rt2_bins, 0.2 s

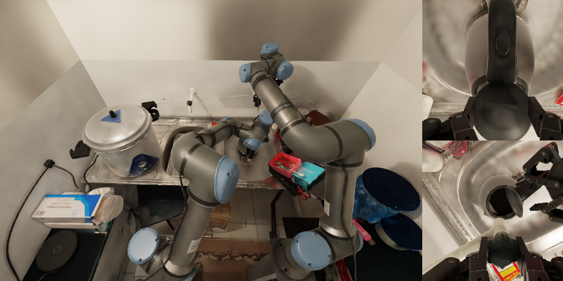R 719 -198 305, 0 0 -100, -86 52 0, 32. L 642 -196 140, 50 -1 -87, 1 100 -1, 58. Camera -129 42 951, 65 3 -76, 3 -100 -1

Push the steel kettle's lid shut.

0 128 128 128 128 128 126 254 128 128 128 128 128 128 87
